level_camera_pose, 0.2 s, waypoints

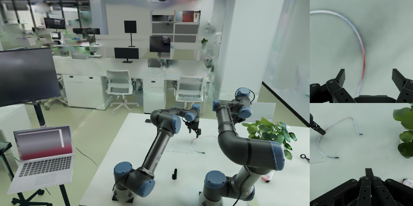R 577 743 1166, 9 95 30, 96 0 -27, 0. L 367 1061 1466, 0 100 0, -58 1 81, 88. Camera 1103, 0 44 90, 100 0 0
R644686541509595530596500473000 L592765616500600500442501581088

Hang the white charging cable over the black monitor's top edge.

L594768615500600500446500584088
